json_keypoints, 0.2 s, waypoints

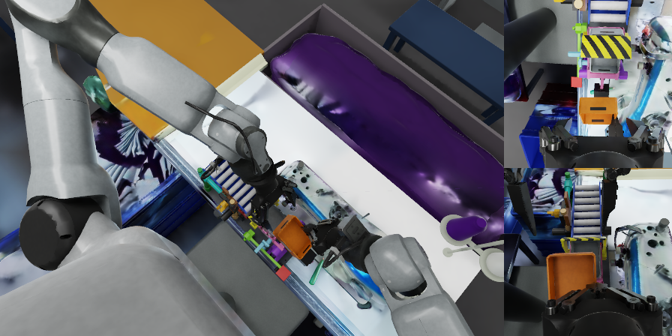R 336 -17 232, -6 52 -85, 100 8 -3, 2. L 302 34 302, 0 -48 -88, 100 7 -4, 83. Camera 137 -34 1086, 24 25 -94, 73 -69 0
{"right": {"points": [343.7, -79.8, 333.8, 325.0, -17.8, 232.2, 347.4, -16.1, 231.6]}, "left": {"points": [301.6, 91.8, 407.0, 353.5, 37.5, 300.1, 250.5, 30.0, 303.8]}}

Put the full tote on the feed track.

{"right": {"points": [343.0, -79.8, 334.0, 326.4, -17.7, 232.2, 346.4, -16.3, 231.7]}, "left": {"points": [301.9, 89.6, 401.4, 353.8, 35.2, 294.3, 249.9, 26.7, 299.1]}}
